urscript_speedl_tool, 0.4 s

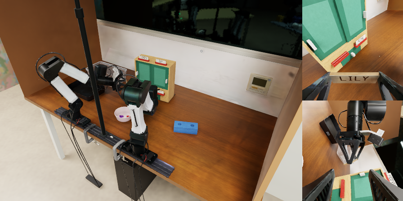R -116 703 1098, -69 4 73, 21 -95 25, 56. L -174 722 1234, 89 32 32, 27 18 -95, 71. Camera 901, 0 57 82, 100 1 0

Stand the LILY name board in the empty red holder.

speedl(in_tool([-0.023, 0.007, -0.044, -0.06, -0.39, 0.59]), a=5) # right
rq_move(100) # right
speedl(in_tool([-0.010, -0.039, 0.122, 0.65, -0.12, -0.24]), a=5) # left
rq_move(173) # left
